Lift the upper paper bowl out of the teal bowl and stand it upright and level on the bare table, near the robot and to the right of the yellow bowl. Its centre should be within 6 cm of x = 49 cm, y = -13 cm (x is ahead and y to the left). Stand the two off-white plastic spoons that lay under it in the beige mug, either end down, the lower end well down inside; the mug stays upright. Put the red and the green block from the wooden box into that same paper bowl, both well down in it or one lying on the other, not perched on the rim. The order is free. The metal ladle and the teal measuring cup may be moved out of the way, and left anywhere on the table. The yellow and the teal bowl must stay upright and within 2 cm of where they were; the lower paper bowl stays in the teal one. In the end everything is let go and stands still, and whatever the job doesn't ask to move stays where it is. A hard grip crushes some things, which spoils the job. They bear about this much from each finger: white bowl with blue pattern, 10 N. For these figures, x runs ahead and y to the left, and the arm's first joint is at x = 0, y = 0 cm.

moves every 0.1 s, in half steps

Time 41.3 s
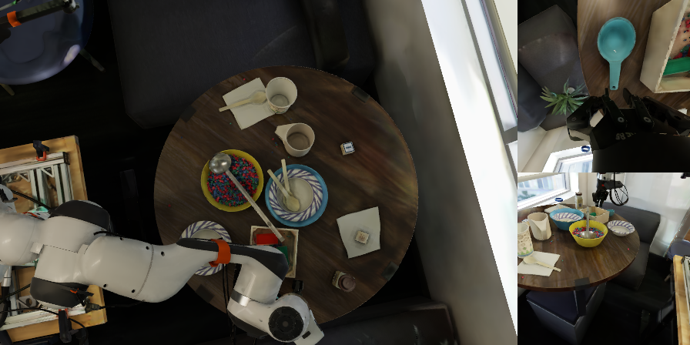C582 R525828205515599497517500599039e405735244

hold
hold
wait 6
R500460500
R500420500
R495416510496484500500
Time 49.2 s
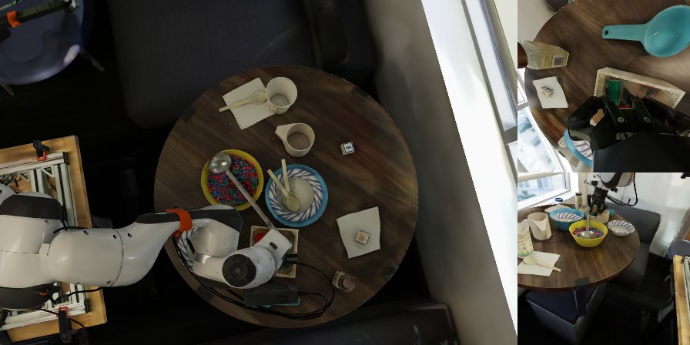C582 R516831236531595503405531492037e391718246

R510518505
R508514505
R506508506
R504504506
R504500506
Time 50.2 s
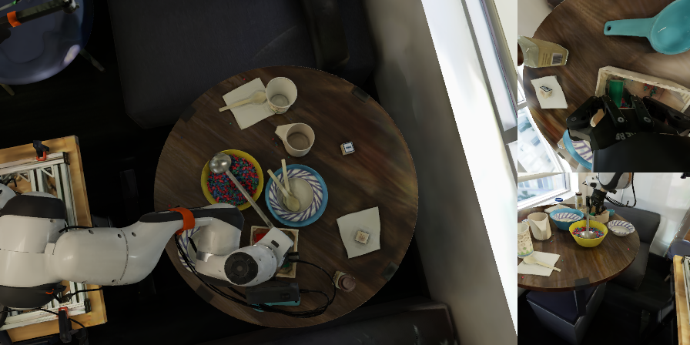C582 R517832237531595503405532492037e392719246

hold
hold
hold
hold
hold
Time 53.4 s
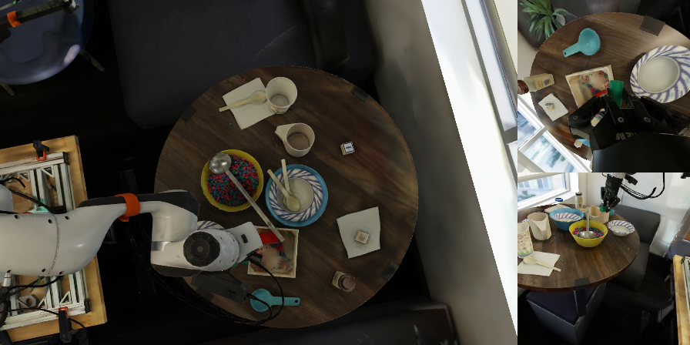C582 R488815241521598495409522536030e367703252

R375492520505548514490
R379498520503546512490
R387502517503540510490
R403502516503534510490
R419506513503526508490
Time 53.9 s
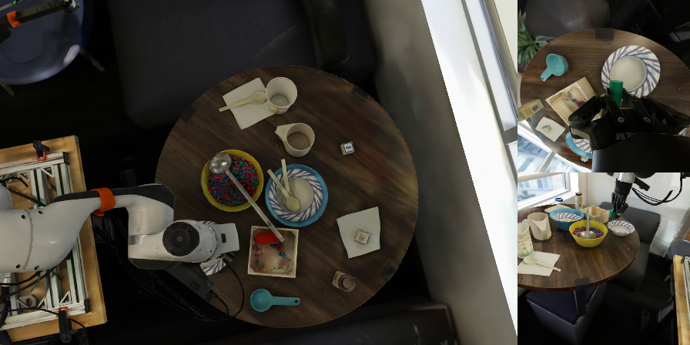C582 R471817244513599493421515560030e357699252

R433506509500522506490
R444506508500516506490
R452504508500514504490
R460500507500510504490
R466498507500508502490
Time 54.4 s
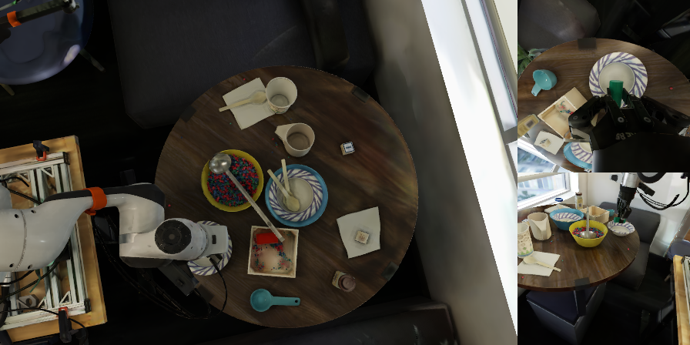C582 R464821245509599493428512568030e354698253

R470496506498508502490
R473496508498506502490
R473496508500506502490
R477494508
R481490508
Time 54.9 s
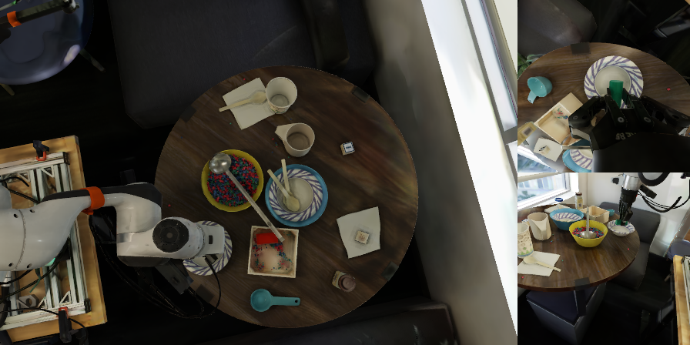C582 R461823245507599492430511571030e353698253

R487488507
R489486507
R491486507
R491486507
R491486507
R492490505
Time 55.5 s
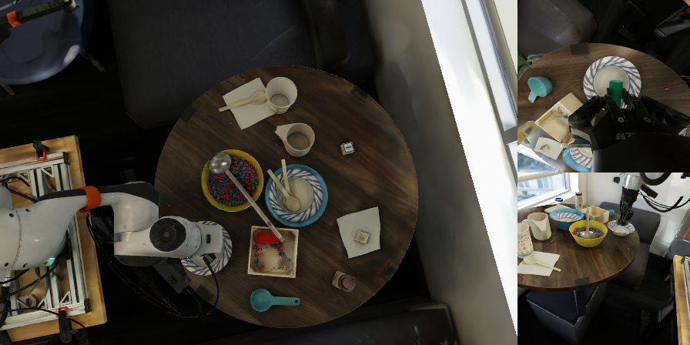C582 R460822246508599492430511571030e352698253

R492494503
R494498498
hold
hold
hold
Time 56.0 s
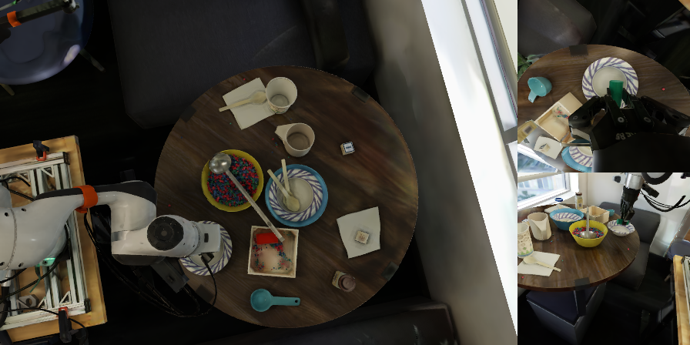C582 R459821246508599492430511571030e350698253

R504502498
R504502498
R504502498
R504502500
R504502500
R504502502
R504502502
R504502500
R504502500
R504502500
R504500500
hold
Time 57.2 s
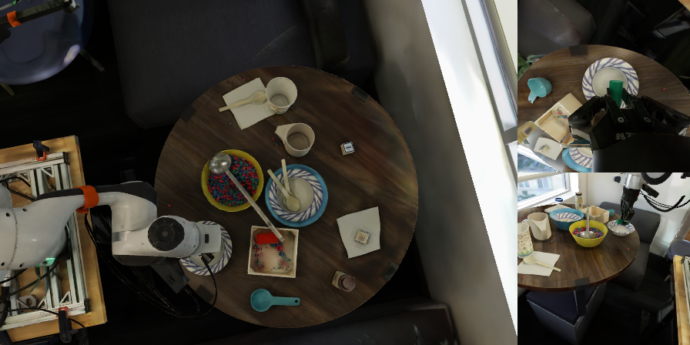C582 R459821246508599492431511571030e351698253

hold
hold
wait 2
R496514500509500509490
R494526502518500519490
R496536500524498526490
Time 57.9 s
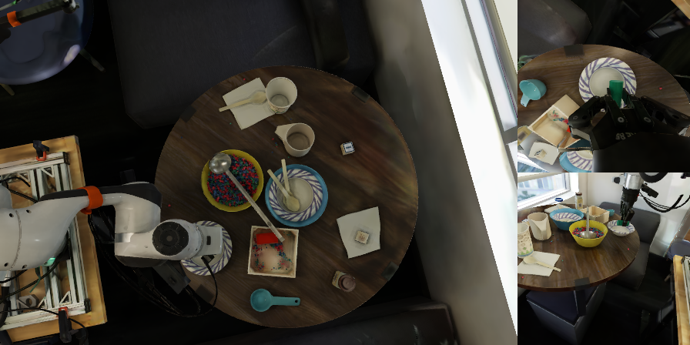C582 R458823247502600498431503572030e353698253

R502542496524498530490
R505534492518498523490
R507532491516498519490
R506528496513498515490
R502524496511498513490
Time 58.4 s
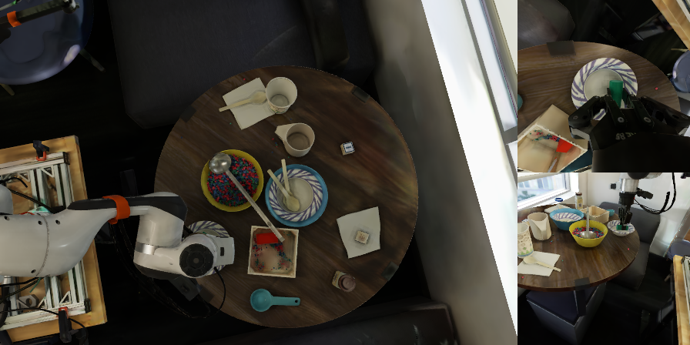C582 R457829247489599510432485571030e363701251

R502518494509498509490
R502516494504498506490
R499516492
R500516494
R498516494
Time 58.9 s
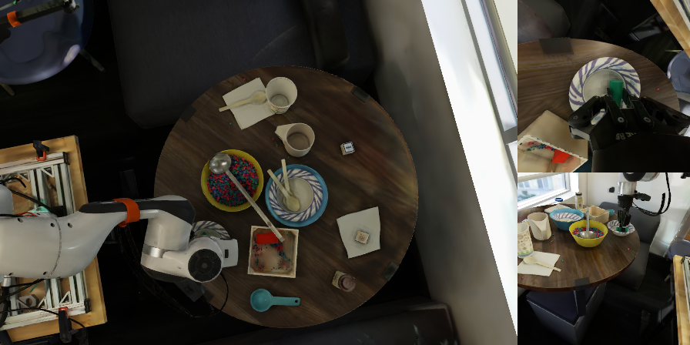C582 R457832247485598512432481571030e367703251

R499510492
R501506492
R503504492
R503502492
R503502492
R504502494
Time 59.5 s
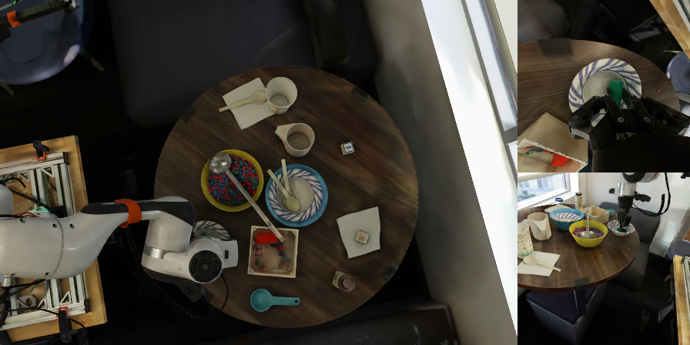C582 R457833247485598513432480570030e368703251

R504502496
hold
hold
R500502504
R500502504
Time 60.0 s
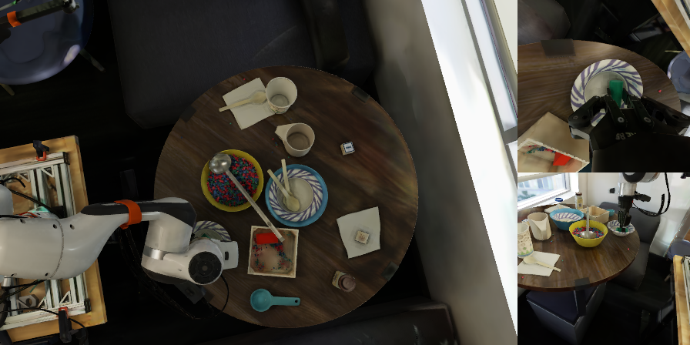C582 R457833246485598512432481570030e368703251

R500502502
R498502502
hold
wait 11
R498502500500500500514
R498502500500500500508
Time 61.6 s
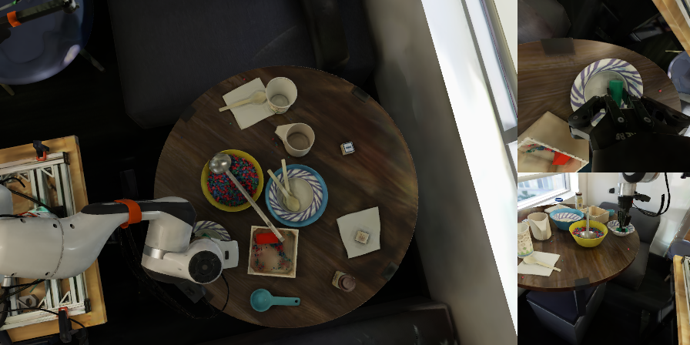C582 R457833246485598512431481570033e368703251

R498502500500500500508
hold
R504494498
R504492498
R504492498
R504492498
R504492498
R502494498
